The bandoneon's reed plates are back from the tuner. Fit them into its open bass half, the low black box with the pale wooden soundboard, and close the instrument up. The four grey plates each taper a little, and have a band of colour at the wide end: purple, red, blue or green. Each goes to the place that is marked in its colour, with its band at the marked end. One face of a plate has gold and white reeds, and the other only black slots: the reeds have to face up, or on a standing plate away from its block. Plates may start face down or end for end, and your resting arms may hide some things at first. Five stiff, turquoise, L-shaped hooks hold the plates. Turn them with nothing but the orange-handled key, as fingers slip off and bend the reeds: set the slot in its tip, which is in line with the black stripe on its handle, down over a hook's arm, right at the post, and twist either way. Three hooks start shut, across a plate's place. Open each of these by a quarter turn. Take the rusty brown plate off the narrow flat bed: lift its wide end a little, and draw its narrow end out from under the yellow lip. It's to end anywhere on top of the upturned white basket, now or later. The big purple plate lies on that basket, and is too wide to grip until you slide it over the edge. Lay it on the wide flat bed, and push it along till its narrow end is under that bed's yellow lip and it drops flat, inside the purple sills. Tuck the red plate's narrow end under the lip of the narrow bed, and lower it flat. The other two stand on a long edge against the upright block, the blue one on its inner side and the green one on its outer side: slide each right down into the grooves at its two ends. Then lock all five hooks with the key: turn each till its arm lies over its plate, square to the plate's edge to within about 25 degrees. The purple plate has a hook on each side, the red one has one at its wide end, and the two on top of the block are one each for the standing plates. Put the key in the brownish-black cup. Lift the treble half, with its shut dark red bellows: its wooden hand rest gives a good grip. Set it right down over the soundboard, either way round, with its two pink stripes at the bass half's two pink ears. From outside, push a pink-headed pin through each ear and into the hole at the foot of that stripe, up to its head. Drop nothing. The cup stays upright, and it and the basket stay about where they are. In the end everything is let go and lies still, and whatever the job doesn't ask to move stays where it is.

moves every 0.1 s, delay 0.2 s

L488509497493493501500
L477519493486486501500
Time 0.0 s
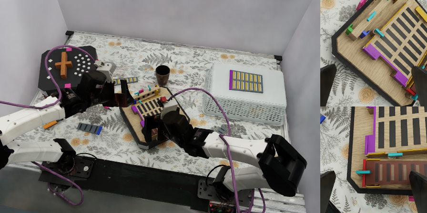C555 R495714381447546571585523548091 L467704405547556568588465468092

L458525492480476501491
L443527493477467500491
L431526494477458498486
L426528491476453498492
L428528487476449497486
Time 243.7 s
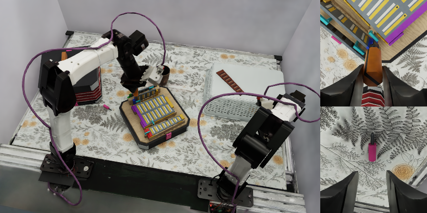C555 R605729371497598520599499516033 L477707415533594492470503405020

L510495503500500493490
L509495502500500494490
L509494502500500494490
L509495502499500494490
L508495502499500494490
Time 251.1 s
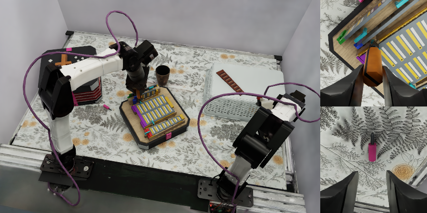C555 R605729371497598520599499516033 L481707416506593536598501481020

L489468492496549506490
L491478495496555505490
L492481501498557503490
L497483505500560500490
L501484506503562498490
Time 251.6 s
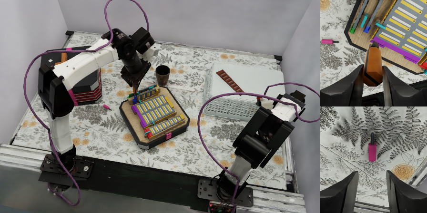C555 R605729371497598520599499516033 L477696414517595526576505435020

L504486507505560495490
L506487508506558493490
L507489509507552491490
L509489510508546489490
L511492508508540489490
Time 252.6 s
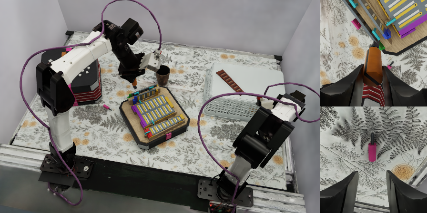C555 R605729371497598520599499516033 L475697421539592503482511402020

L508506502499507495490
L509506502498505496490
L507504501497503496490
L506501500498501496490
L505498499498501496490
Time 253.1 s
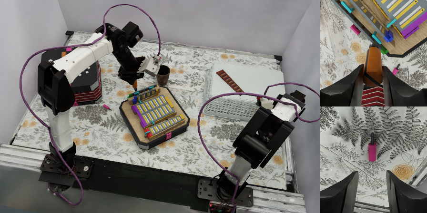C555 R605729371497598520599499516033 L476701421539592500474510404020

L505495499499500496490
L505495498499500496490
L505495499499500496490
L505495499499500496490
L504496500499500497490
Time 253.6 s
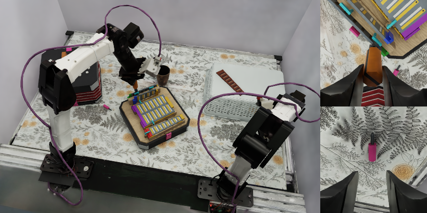C555 R605729371497598520599499516033 L476701421540592499474510404020

L502496500
L501496501
L501496501
L501497501
L501497501
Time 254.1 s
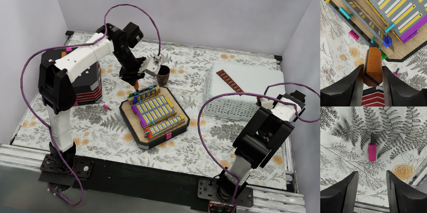C555 R605729371497598520599499516033 L477701421542591497474509404020

L500498501
hold
hold
hold
hold
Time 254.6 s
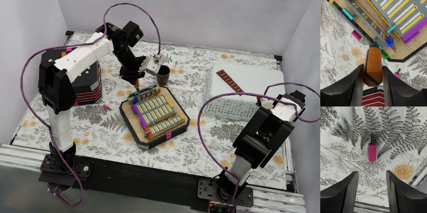C555 R605729371497598520599499516033 L478700422542591498474510404020

L499502499
L499503500
L499505500
L499507500499500501490
L499510500498500501490
L499512501497500502490
L499513501497500502490
L500513500497500502490
L500510499
L500507499
L500506499
L500506499
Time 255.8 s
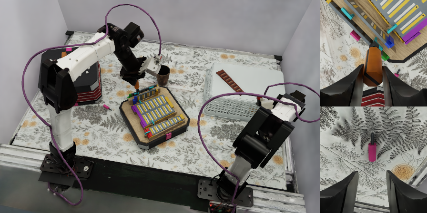C555 R605729371497598520599499516033 L478702422541591497475508404020

L500506499
L499506499
L499506499
L499505499
L500503499
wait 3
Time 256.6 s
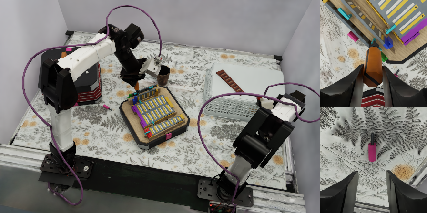C555 R605729371497598520599499516033 L477704422541591496474507404020

hold
L499501500
L499501500
L499503500500499500490
L499503500501498499490
L500502499501491499490
L501503499500485499490
L502503499498474500490
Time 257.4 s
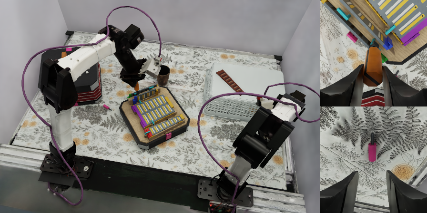C555 R605729371497598520599499516033 L477704422542591497477507403020

L501503501497465501490
L501503502497456501490
L502503502497450502490
L502502502497445502490
L502502502497441503490
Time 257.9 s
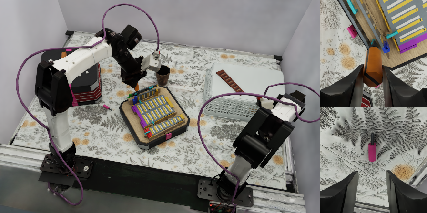C555 R605729371497598520599499516033 L478704422543590508512504401020

L501502503497438502490
L501502503497436502490
L500502503498438502490
L500502503498441502490
L499502503499447502490
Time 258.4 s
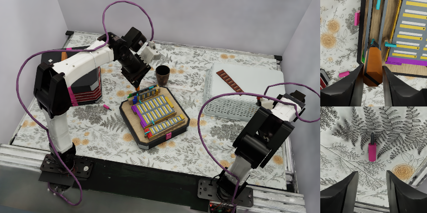C555 R605729371497598520599499516033 L479704422527592530575500433020

L499502503499451503490
L499502502500460503490
L499502502500467503490
L499500501501477503490
L499498500502485502490
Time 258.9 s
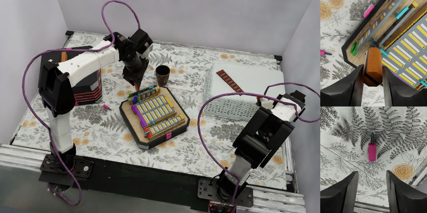C555 R605729371497598520599499516033 L479704423511593535596499472020

L499492499503491501490
L498485498504495500490
L496479494502508503490
L493474490500520506490
L495469489498537508490
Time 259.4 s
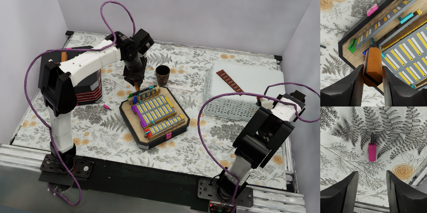C555 R605729371497598520599499516033 L479703423509593535598498480020

L495471489497550510490
L501477496499558508490
L504482500500562507490
L509484504503563503490
L512484509506563500490
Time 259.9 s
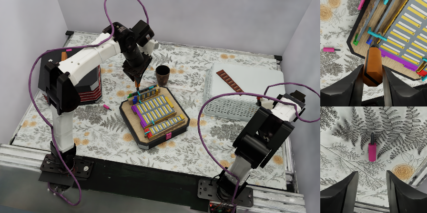C555 R605729371497598520599499516033 L481695420520595525576501435020

L513489511508561497490
L515492512510559496490
L515497511510553495490
L515499510510547494490
L513500508509540494490
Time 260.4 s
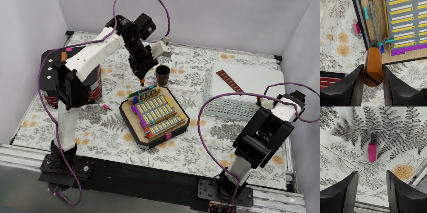C555 R605729371497598520599499516033 L486694425536593509512505401020

L512500507509534493490
L510501506507526494490
L508503506505519496490
L507508505503514498490
L507513505501511500490
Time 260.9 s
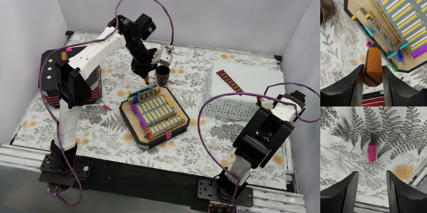C555 R605729371497598520599499516033 L488696427543590501480510403020

L506515505500507501490
L504514504499505501490
L503507503
L502501502
L501498502
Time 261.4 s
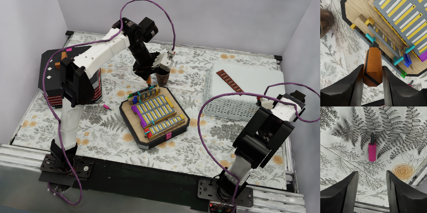C555 R605729371497598520599499516033 L490701428542591496471509405020

L501498501
L501498502
L501498501
L500498502
L500498501
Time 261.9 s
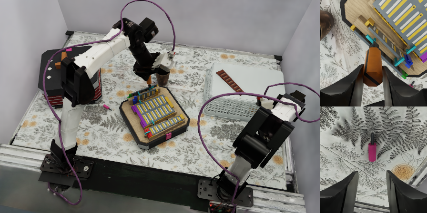C555 R605729371497598520599499516033 L490702428542591495470509405020

L500498501
L501498501
L501498501
L501498501
L501498501
L501499501
L501501501
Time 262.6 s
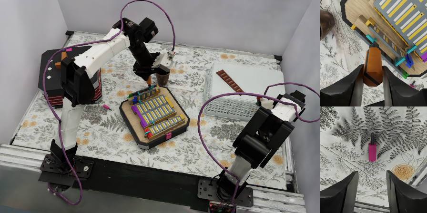C555 R605729371497598520599499516033 L490701428542591496470509405020

L501503501
L501505501499500501490
L501507500
L500509500
L500508499498500502490
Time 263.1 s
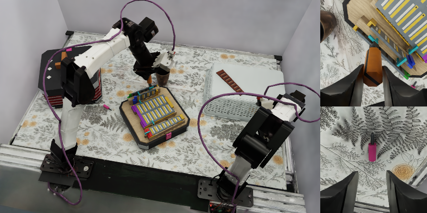C555 R605729371497598520599499516033 L491702429542591496470509405020

L499507499
L499507499
L499505498
L498503498
L499502498
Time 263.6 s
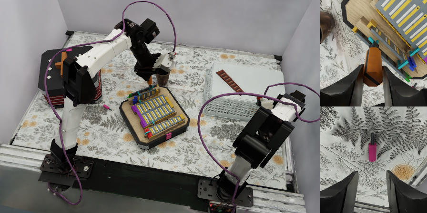C555 R605729371497598520599499516033 L491704429541591495470508405020

L498502498
L498502498
L499502498
L499502498
L499502498
L499502498
L498502499
L499502499
L499502499
L499503499
L499504499
L501505498499499501490
L503505498500498500490
L504503500500491499490
L503502502500484499490
L503502504499473499490
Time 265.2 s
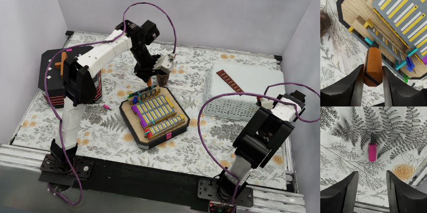C555 R605729371497598520599499516033 L490705428541591495473507404020

L503502505498466499490
L503501505498457500490
L503501505498451500490
L502501506498446501490
L502501506498443501490
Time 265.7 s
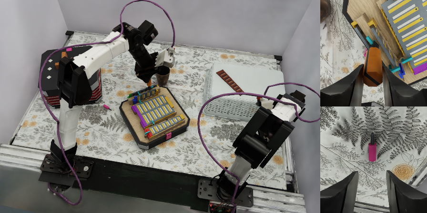C555 R605729371497598520599499516033 L490705429542591506507503400020

L501501506498441501490
L500501506499440501490
L499501505499440502490
L498501505500440502490
L498501505500443502490
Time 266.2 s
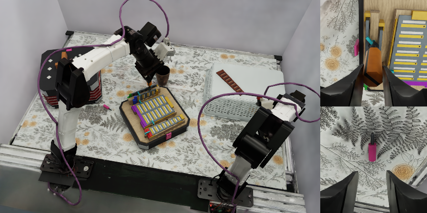C555 R605729371497598520599499516033 L491705429530592525564500423020

L497501504500447502490
L497501504500455502490
L497501503501461502490
L498500502501472502490
L498499501502480503490
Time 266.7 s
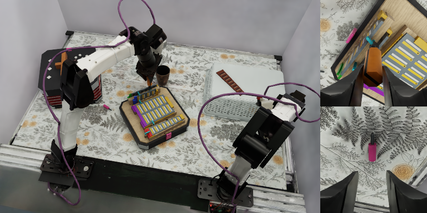C555 R605729371497598520599499516033 L491705430513593534595499468020

L498494501503487502490
L498488500504492501490
L497480500505494500490
L497471500505496500490
L498466500506497500490
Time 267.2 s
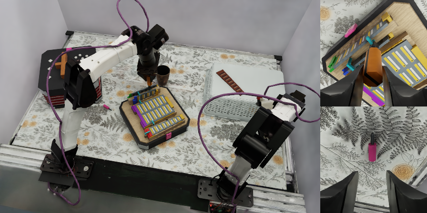C555 R605729371497598520599499516033 L491705430507593535598499482020

L498463500506497499490
L496466499507497499490
L496477500506497500490
L497486501505498501490
L499486503506498500490
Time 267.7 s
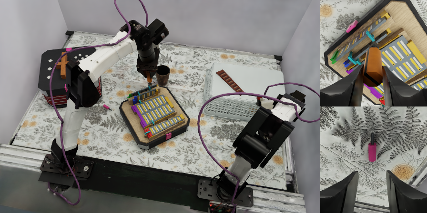C555 R605729371497598520599499516033 L491699429507594535599499483020

L501486505507498499490
L502486505507498499490
L502486505506498499490
L501488505506498499490
L499493504503499499490
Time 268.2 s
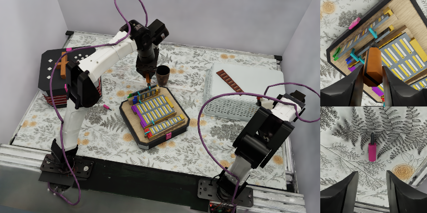C555 R605729371497598520599499516033 L491697430507592538599499484020

L497499501
hold
hold
hold
hold
L499498501
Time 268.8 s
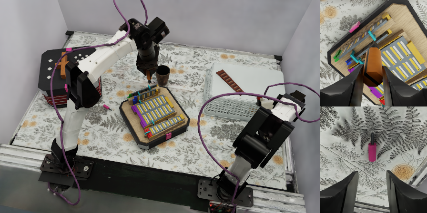C555 R605729371497598520599499516033 L491696430506592539599500484020

L500497501
L500496501
L500497500
hold
hold
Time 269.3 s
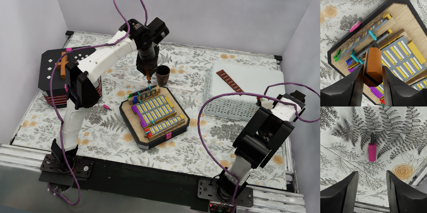C555 R605729371497598520599499516033 L491696430507592539599500484020

hold
L501502500
L501502499
L499496497500508500490
L498490495501517500490
L495474499505525497490
L495458503510530493490
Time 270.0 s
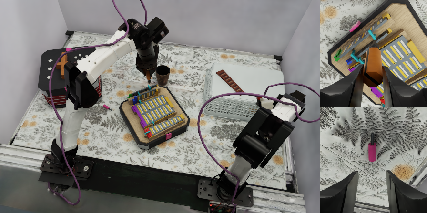C555 R605729371497598520599499516033 L491695429509592539597500477020

L501462519513529492490
L508473532515527492490
L519500542511522496490
L529521547508519498490
L533531547505515500490
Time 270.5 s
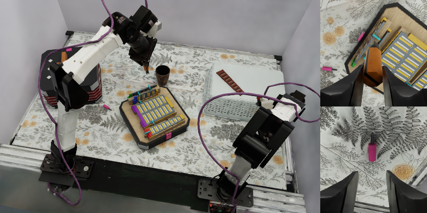C555 R605729371497598520599499516033 L489683434527585546588498453020

L534538545504513500490
L533531542505512499490
L532522541507511496490
L527518535506508496490
L521522527504506497490
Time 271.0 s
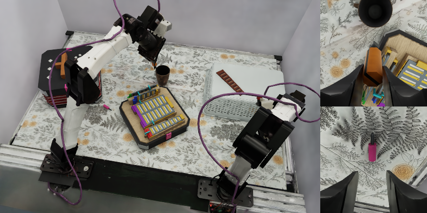C555 R605729371497598520599499516033 L499694450533582546580501440020

L514525517501505499490
L510524511500504499490
L508522508
L506518507
L506507507
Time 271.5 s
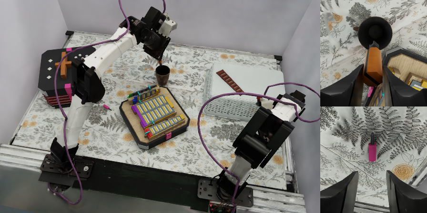C555 R605729371497598520599499516033 L501700453535581547578502437020

L506505507
L505506506
L504506506
L503507505
L503507504
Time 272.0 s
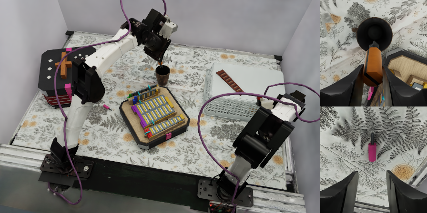C555 R605729371497598520599499516033 L502700455537580547577502437020

L503508502
L502507501
L501504500
hold
L500496499
